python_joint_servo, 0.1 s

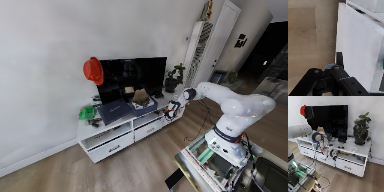R joints -17 94 -2 -71 -22 178 94, 590 -161 270, 19 -8 -98, 98 4 19, 56. Camera -24 638 1242, 73 -42 -54, -49 -87 2
arm.servo_j([-0.296, 1.640, -0.027, -1.240, -0.381, 3.103, 1.638])
arm.gripper.move(0.056)

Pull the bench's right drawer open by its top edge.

arm.servo_j([-0.278, 1.594, -0.068, -1.391, -0.383, 3.148, 1.658])
arm.gripper.move(0.055)
